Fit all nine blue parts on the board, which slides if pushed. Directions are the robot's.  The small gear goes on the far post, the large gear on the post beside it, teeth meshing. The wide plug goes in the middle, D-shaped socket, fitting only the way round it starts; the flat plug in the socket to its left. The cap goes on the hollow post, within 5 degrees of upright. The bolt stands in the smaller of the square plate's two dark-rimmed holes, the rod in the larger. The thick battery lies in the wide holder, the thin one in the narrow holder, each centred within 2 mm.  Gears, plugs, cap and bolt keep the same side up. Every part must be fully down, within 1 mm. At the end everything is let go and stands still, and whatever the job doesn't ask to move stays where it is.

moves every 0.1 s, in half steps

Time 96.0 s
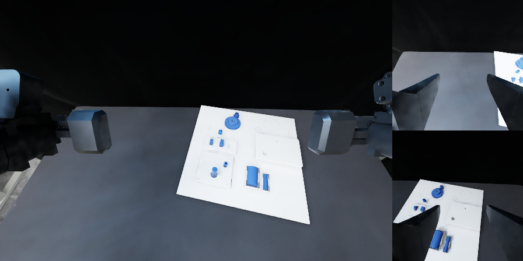C554 R561562300499562578600501501061 L440561302503560580600499497062

hold
hold
hold
hold
hold
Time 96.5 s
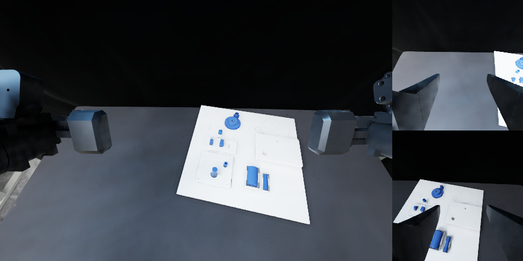C554 R561562300499562578600501501061 L440561302503560580600499497062

hold
hold
hold
hold
hold
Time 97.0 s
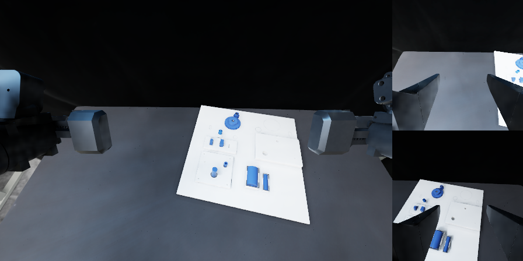C554 R561562300499562578600501501061 L440561302503560580600499497062

done
